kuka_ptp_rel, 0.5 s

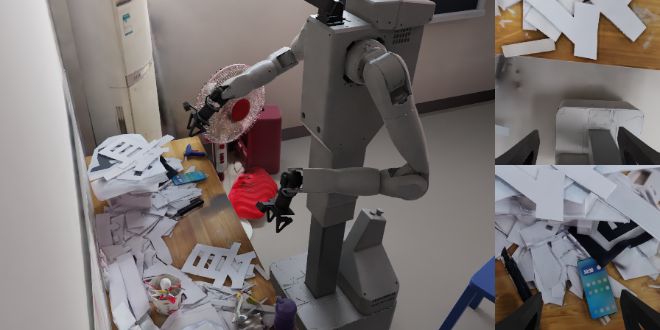R joints 18 -54 3 114 -78 -34 -40, 501 -429 306, 66 -12 -74, -19 -98 -1, 64. L joints -20 18 -23 -114 63 54 -59, 342 130 146, 31 1 -95, 4 -100 1, 64. Torso joints -94. Base. Head 0 60. Camera 992 1411 1411, -32 -76 -56, -92 39 0

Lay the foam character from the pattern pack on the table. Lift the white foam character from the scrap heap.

R: GRIP(64.9)
L: GRIP(64.5)
SET_base({forward 24.3, left 5.5, turn_left 0.00})
